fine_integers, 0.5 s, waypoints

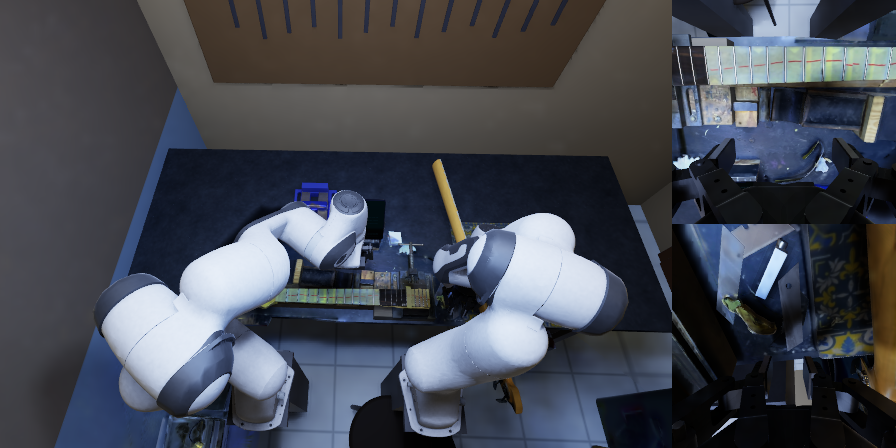R 197 -345 48, -39 8 -92, -17 -99 -1, 29. L 288 7 209, 2 0 -100, 1 100 0, 85. Camera -149 13 1213, 49 2 -87, 3 -100 -1
19654,-34548,4797,-30231,2565,6317,2900,28832,692,20878,144,31208,38,8487

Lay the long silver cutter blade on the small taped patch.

19725,-35187,4001,-30543,1396,6517,2868,28804,710,20848,143,31136,-24,8470
